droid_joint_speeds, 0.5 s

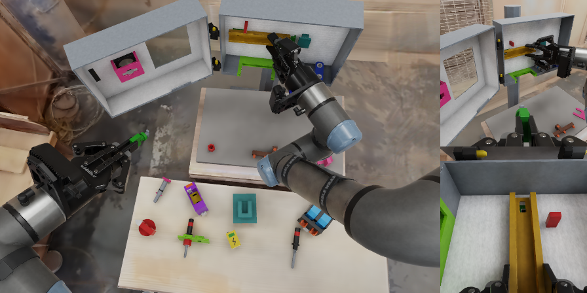R joints -58 -142 -92 55 90 270, 778 -4 1118, 85 53 1, 0 -1 100, 37. L joints -39 -55 -142 -63 25 79, 449 282 1214, 75 -52 -41, -57 -82 1, 9. Camera 247 80 1769, 35 5 -94, 5 -100 -3

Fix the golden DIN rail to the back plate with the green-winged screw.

[0.02, -0.01, 0.01, 0.00, -0.03, 0.02, 1.00, 0.00, 0.00, 0.00, 0.00, 0.00, 0.00, 1.00]
